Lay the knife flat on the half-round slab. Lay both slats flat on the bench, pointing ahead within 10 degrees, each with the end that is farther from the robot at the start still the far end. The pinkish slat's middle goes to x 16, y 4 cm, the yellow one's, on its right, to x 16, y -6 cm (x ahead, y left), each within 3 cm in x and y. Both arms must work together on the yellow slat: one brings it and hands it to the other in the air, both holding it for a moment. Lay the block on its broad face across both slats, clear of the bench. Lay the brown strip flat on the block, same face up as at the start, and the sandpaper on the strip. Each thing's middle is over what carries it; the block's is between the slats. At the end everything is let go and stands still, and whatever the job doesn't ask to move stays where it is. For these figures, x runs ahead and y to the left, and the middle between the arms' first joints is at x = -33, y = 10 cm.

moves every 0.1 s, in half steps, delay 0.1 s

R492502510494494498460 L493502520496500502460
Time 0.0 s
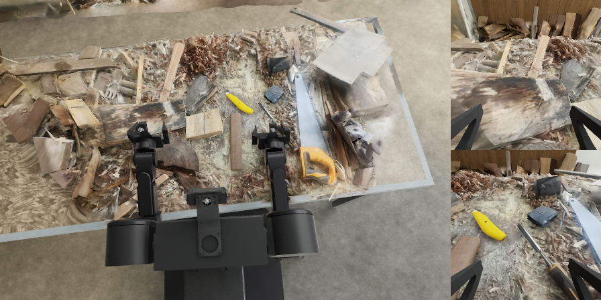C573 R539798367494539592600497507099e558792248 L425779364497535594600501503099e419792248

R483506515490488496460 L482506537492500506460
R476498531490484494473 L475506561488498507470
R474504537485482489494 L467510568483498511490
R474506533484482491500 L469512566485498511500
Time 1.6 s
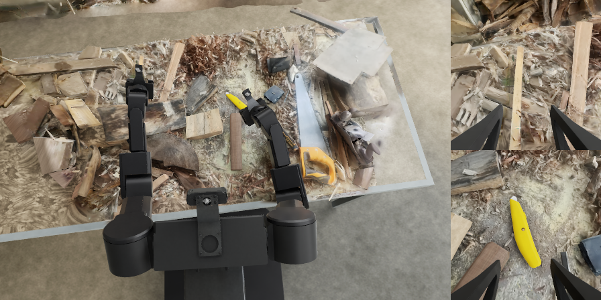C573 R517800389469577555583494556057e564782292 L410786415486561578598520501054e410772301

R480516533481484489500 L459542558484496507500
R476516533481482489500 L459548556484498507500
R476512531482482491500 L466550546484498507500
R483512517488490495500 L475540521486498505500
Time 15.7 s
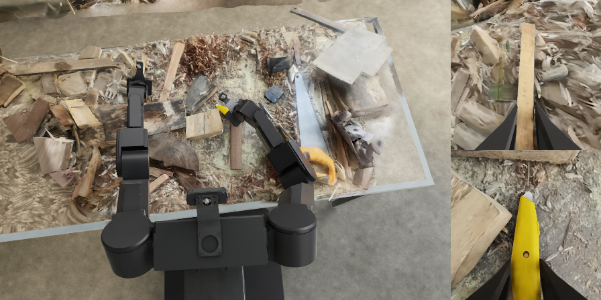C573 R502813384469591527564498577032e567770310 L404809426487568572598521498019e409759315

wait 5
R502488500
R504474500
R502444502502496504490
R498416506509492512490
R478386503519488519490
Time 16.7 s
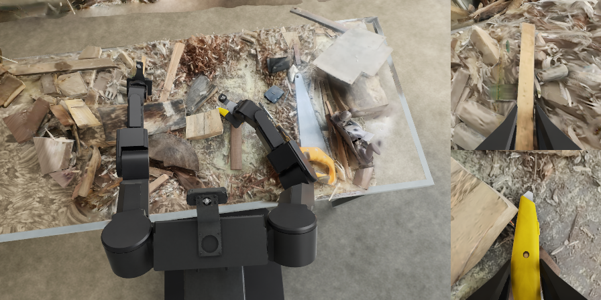C573 R502811381469592523562501578032e568770309 L404809426487568572598521498019e409759315

R456374492523486521490
R437406477519486519490e506496502
R426438468515488517490e494502502
R418460458513486511490
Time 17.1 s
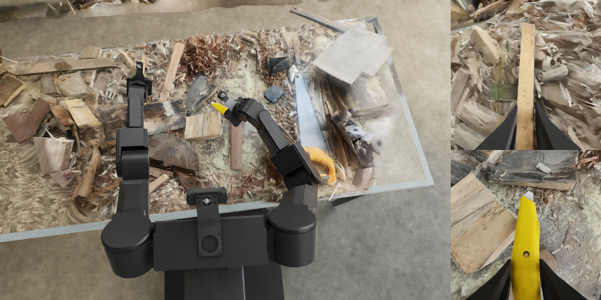C573 R495796376457586529557501582032e570770307 L404809426487568572598521498019e409759315

R439468471510492508490
R437464473509492510490
R435458475511492511490
R422460464511490513490e476506507
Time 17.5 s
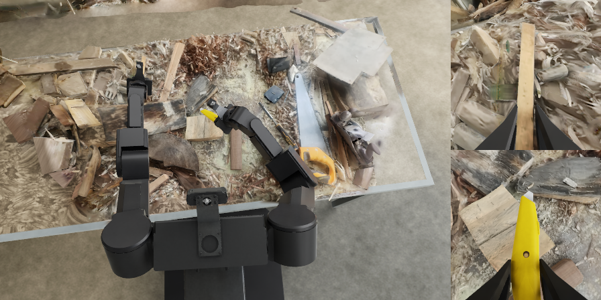C573 R486795369454584529554501584032e567773306 L404809426487568572598521498019e409759315

R435464471509490510490e484498509
R441466471512490509490
R435464471511492511490
R420466456509488512490
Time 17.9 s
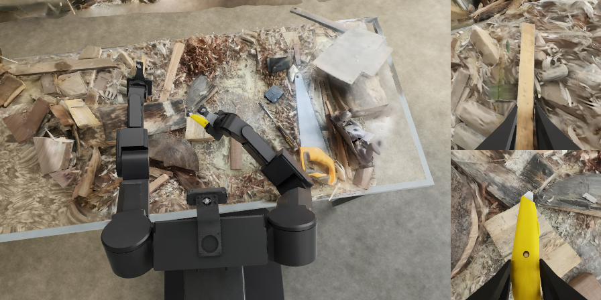C573 R476794363449581530551501586032e563775304 L404809426487568572598521498019e409759315

R437466471509490510490
R443468473509492510490
R439470473511494511490
R420472456511490515490
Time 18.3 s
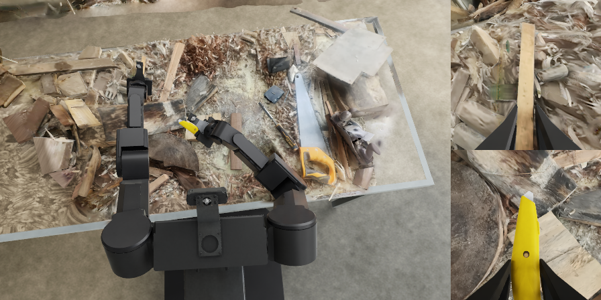C573 R466793356445577531548500588032e557778302 L404809426487568572598521498019e409759315

R436470467509490512490
R445474471509492510490
R441476473511494513490
R426478456509490514490
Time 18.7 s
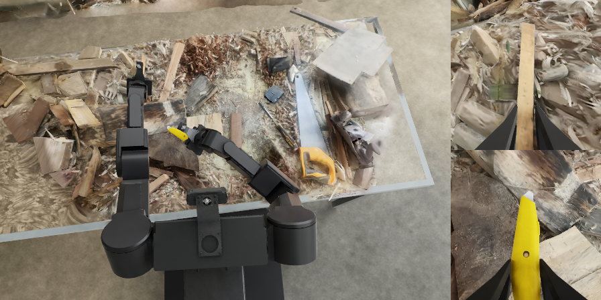C573 R457793350440573532545499589032e552781300 L404809426487568572598521498019e409759315

R440478465507490510490
R457486482506494508490
R468496492508498506490
R467504486504496504490
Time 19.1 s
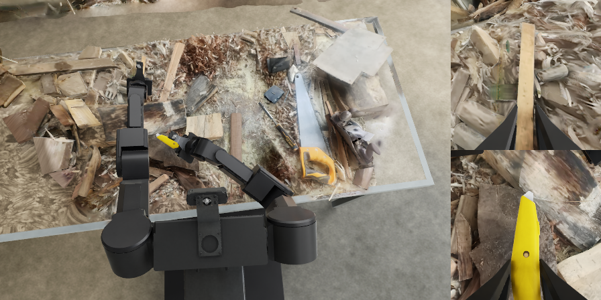C573 R447795344435569531542498591032e547784296 L404809426487568572598521498019e409759315

R471504485504496504490
R476494497506498504490
R484494499
R486494505
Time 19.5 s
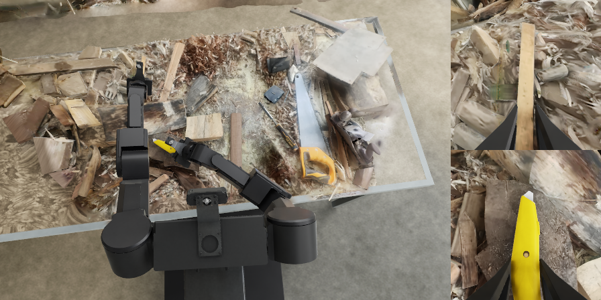C573 R444798341434569531541499591032e545785295 L404809426487568572598521498019e409759315

R488496505
R490496505
R488496503e499492516
R490498503e499492516
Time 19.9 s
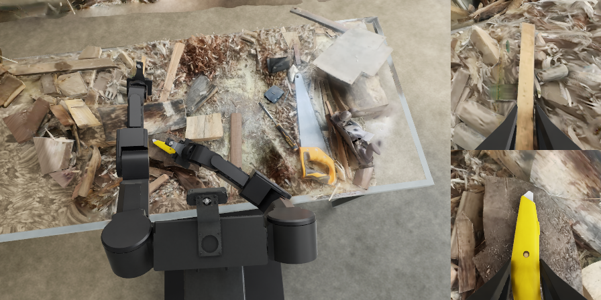C573 R443800341433568531541499591032e545785294 L404809426487568572598521498019e409759315

R494498504
R494500504
R496498506502496498521
R496498506502496498521
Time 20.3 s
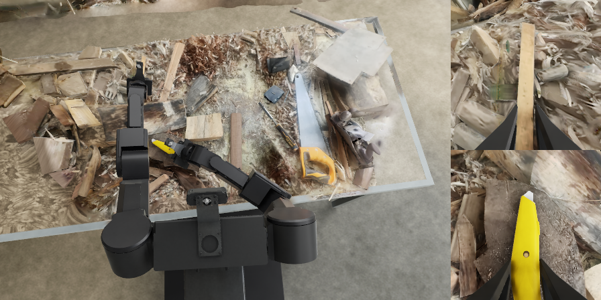C573 R442800340433567532542499591033e545785294 L404809426487568572598521498019e409759315

R496498506502498498519
R499496512
R499494514
R501494516
